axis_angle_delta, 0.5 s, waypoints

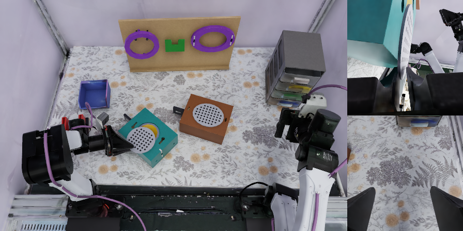R 228 -360 202, 82 -11 -56, -13 -99 -1, 79. L 206 192 84, 31 -92 -24, 8 -23 97, 10. Camera -173 12 972, 50 2 -87, 1 -100 -2

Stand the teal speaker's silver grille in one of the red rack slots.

right position: 0.0 0.0 0.0; gripper: 8.0
left position: 0.0 0.0 3.5; rotation: 0.55 -0.42 -0.72 0.3; gripper: 0.0
